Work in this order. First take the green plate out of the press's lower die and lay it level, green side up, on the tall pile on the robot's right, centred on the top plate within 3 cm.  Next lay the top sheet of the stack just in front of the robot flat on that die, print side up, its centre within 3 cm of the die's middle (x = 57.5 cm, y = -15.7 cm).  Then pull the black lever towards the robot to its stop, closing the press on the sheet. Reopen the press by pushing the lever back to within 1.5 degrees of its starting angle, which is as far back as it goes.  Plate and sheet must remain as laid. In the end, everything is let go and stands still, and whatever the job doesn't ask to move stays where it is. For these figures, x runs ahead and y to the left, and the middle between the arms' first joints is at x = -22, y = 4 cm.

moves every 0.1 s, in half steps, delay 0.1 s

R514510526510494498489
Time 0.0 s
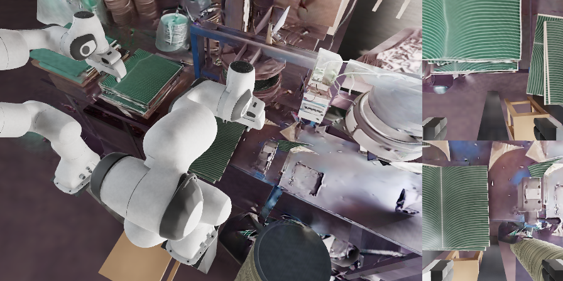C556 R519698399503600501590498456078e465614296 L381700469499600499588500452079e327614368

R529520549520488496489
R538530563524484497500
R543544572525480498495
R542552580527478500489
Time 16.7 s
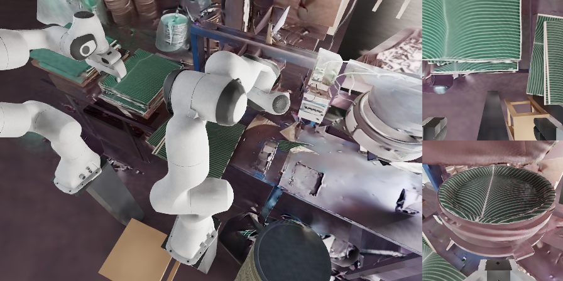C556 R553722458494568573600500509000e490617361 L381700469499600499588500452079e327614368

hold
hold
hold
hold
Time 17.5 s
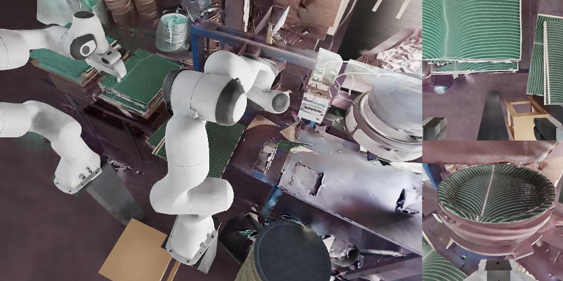C556 R553722458494569572600500508000e490617361 L381700469499600499588500452079e327614368

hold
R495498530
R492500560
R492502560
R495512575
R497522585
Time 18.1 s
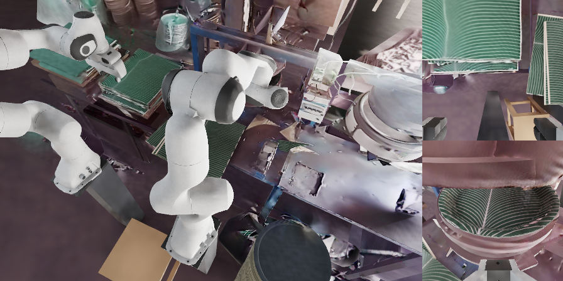C556 R551719465493568573600501509000e489618364 L381700469499600499588500452079e327614368

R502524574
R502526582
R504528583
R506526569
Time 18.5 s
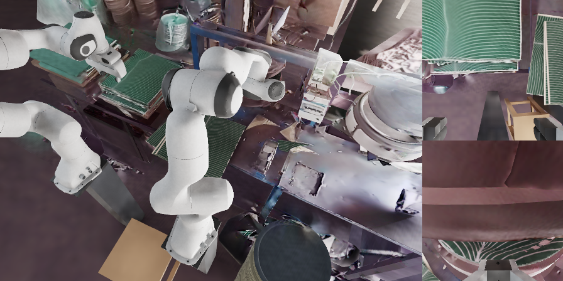C556 R550720475493568573600501509000e488622370 L381700469499600499588500452079e327614368

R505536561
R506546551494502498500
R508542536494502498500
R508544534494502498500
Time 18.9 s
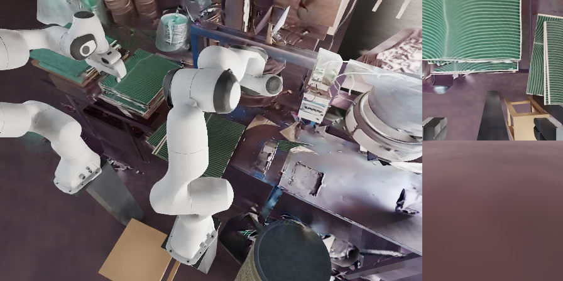C556 R549723482493569572600500509000e488626376 L381700469499600499588500452079e327614368

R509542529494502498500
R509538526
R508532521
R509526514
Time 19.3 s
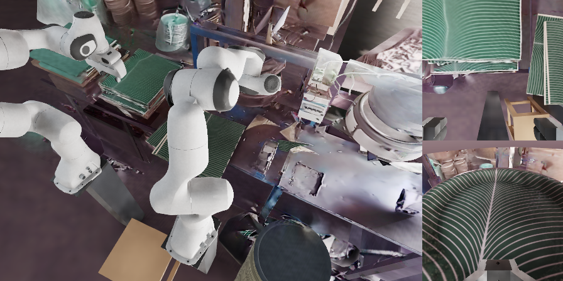C556 R549726485493570571600500509000e487629379 L381700469499600499588500452079e327614368

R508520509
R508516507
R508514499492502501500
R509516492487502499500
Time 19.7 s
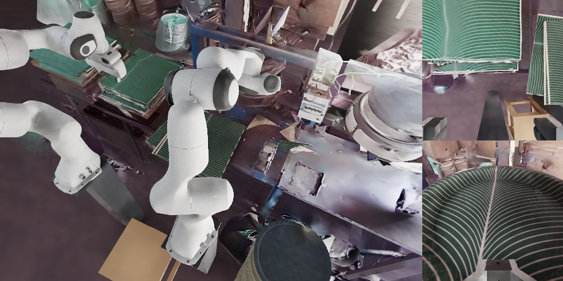C556 R549727486494571570600500509000e487630380 L381700469499600499588500452079e327614368

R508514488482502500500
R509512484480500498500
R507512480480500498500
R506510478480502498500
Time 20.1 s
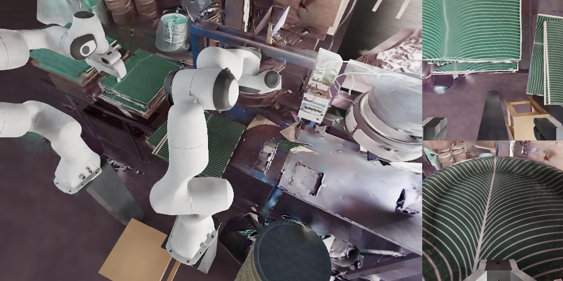C556 R551728484494577563600500509000e487630380 L381700469499600499588500452079e327614368

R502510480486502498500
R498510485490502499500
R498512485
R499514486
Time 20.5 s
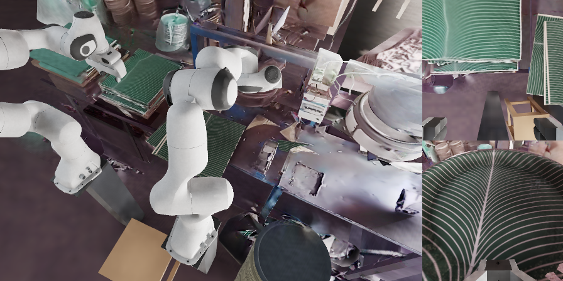C556 R551728483495580560600500509000e487630380 L381700469499600499588500452079e327614368

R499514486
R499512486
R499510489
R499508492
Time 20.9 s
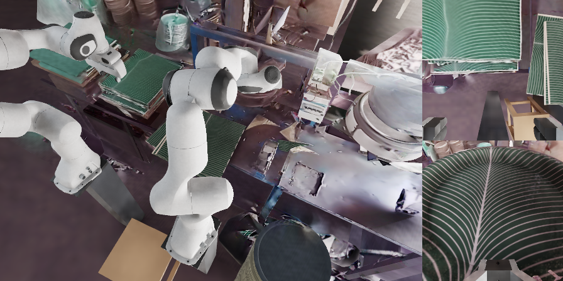C556 R551728483495581559600500509000e486629380 L381700469499600499588500452079e327614368

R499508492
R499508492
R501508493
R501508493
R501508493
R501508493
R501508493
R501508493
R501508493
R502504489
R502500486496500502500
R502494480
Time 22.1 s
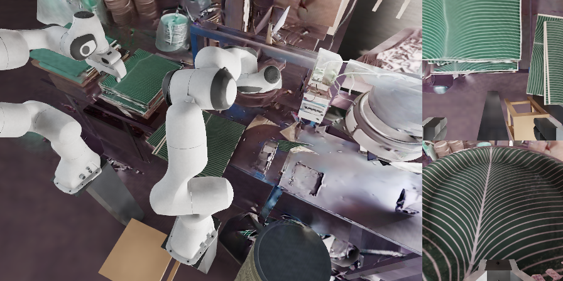C556 R551728483495581559600499508000e486629380 L381700469499600499588500452079e327614368

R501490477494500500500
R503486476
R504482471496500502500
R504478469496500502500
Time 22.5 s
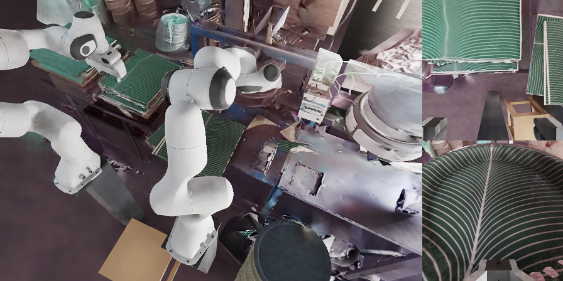C556 R551728482496583556600499508000e485629380 L381700469499600499588500452079e327614368

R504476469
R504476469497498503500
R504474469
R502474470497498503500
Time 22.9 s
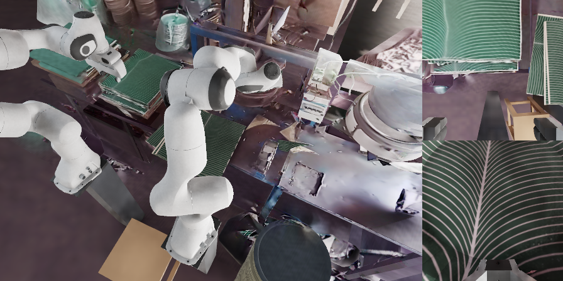C556 R551726479497584554600498508000e485627378 L381700469499600499588500452079e327614368

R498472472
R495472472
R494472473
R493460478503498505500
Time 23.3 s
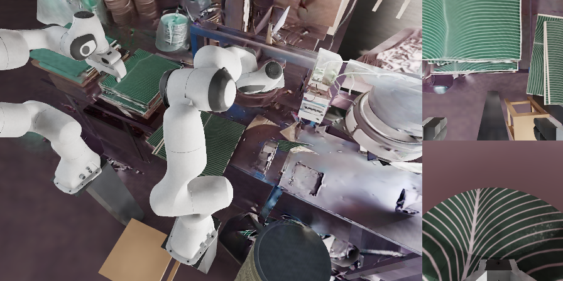C556 R552724476498585553600498508000e485625375 L381700469499600499588500452079e327614368

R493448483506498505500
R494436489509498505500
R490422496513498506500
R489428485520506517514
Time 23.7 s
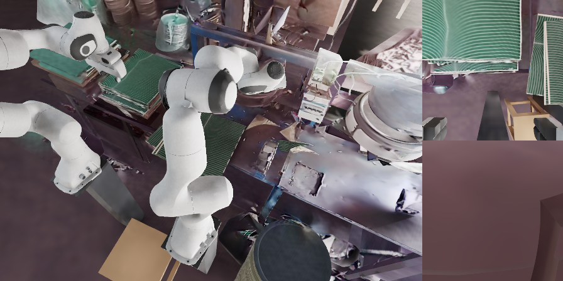C556 R553720473498584553600498507000e486622371 L381700469499600499588500452079e327614368

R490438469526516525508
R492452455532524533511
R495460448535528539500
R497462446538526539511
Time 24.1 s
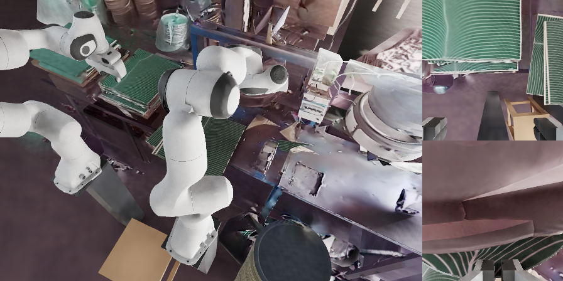C556 R553717467495579561599511494011e487618365 L381700469499600499588500452079e327614368

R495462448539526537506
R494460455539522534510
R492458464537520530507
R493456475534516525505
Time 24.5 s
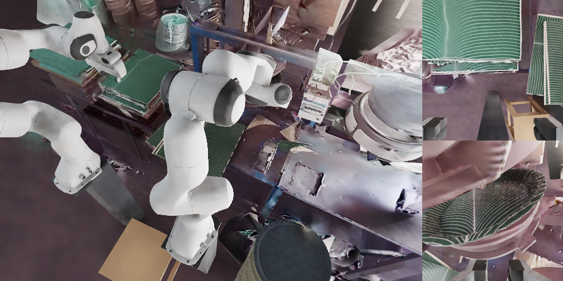C556 R554717457493570571593530480022e489615358 L381700469499600499588500452079e327614368

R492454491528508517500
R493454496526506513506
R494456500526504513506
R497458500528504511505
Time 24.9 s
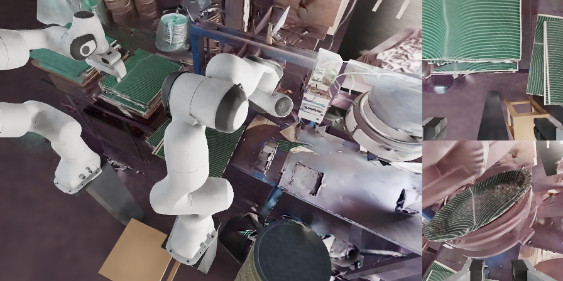C556 R553717453493565576589539475026e491614354 L381700469499600499588500452079e327614368

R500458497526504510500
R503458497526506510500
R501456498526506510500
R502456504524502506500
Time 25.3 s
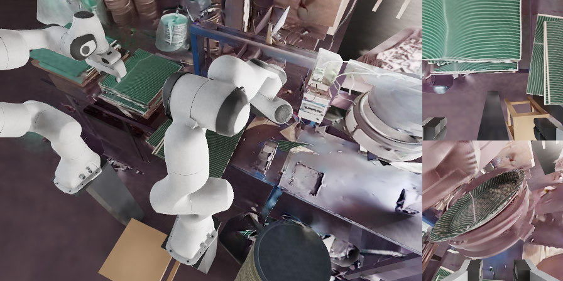C556 R553717450493561579585546472026e491613352 L381700469499600499588500452079e327614368

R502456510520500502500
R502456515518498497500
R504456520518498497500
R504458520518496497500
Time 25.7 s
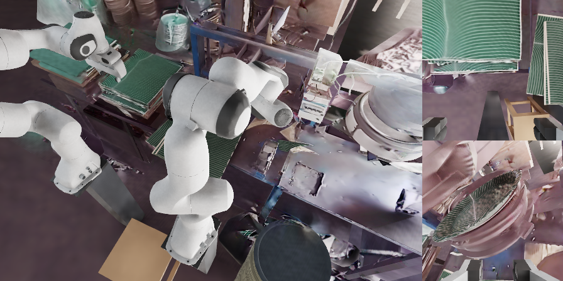C556 R553717449493559580583548472026e492612350 L381700469499600499588500452079e327614368

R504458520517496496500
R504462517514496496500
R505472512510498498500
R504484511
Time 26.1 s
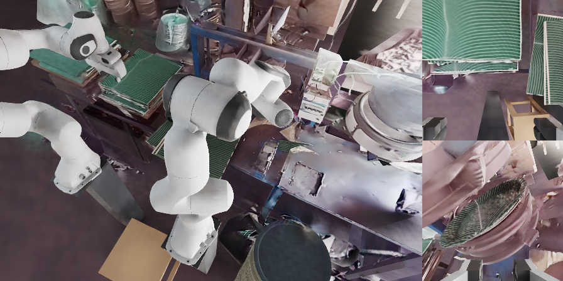C556 R553712450492554584584549476026e492612348 L381700469499600499588500452079e327614368

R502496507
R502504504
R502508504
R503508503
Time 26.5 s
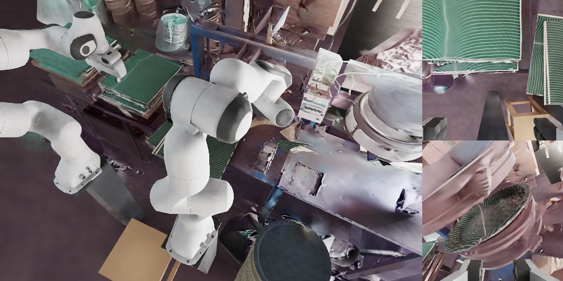C556 R553711451492552585584549477026e492611347 L381700469499600499588500452079e327614368

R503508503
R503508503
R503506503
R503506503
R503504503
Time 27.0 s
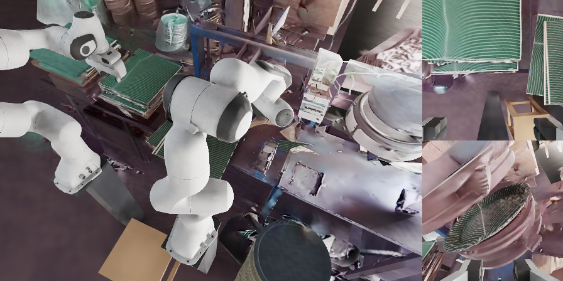C556 R553712451492553584584549477026e492612348 L381700469499600499588500452079e327614368

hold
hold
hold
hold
